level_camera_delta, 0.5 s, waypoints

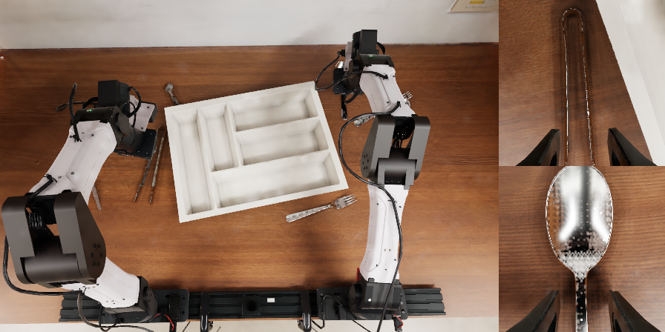R 277 865 580, 1 91 41, 100 0 -3, 34. L -262 781 344, 5 97 23, 98 -1 -17, 34. Camera 882, 0 94 35, 100 0 0

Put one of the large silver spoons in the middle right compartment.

R500503499500499500499 L496500499500498501501
